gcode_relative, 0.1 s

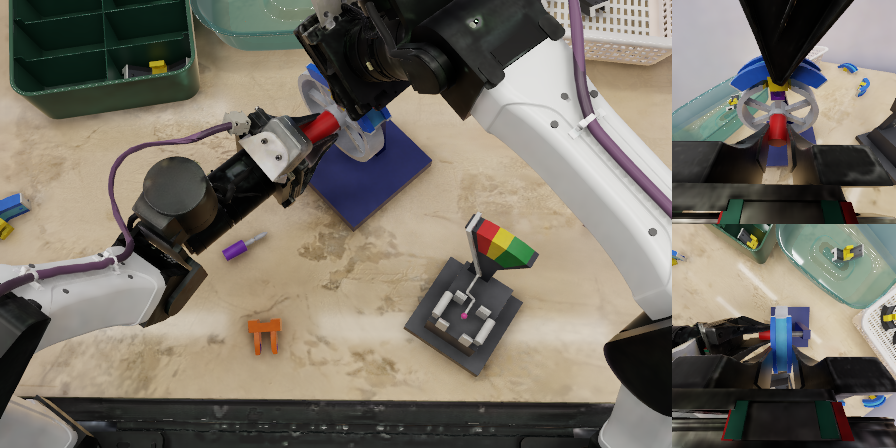R 363 -4 237, 45 43 -78, 69 -73 0, 30. L 352 26 160, 68 -74 0, -72 -67 -17, 24. Camera -2 -2 848, 33 1 -94, 1 -100 -1

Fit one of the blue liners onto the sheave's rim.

T1 G91 G1 X-0.3 Y-0.1 Z-1.7 A0.2 B-0.2 C0.0 S16.2
T2 G91 G1 X-0.2 Y-0.1 Z-0.4 A0.0 B0.0 C0.0 S9.2
